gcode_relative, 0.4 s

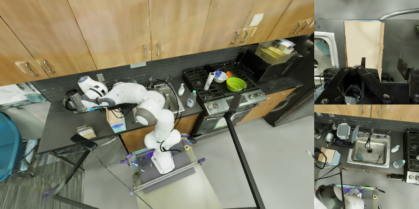R 422 335 404, 0 -10 -100, 14 99 -10, 65. Camera -347 190 1269, 59 -25 -77, -39 -92 0

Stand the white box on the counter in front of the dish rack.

G91 G1 X-6.9 Y1.3 Z12.6 A0.0 B-0.2 C0.3 S88.8
